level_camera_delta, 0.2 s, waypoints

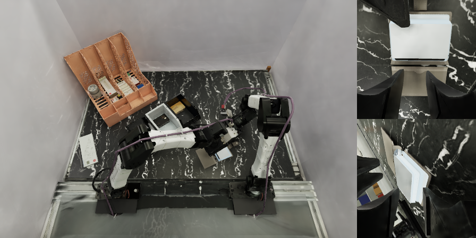R 225 928 427, -73 61 -32, 53 79 31, 37. L 154 902 371, 50 83 23, 41 1 -91, 33. Camera 962, -2 86 51, 100 2 0

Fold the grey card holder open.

R498494500496502505501 L515495503502499495499
